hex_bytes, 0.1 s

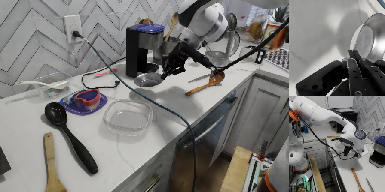R 108 374 766, -49 87 -7, -86 -50 -10, 3. Camera 468, 3 53 85, 100 -6 0

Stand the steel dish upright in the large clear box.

800800800800800800FE9
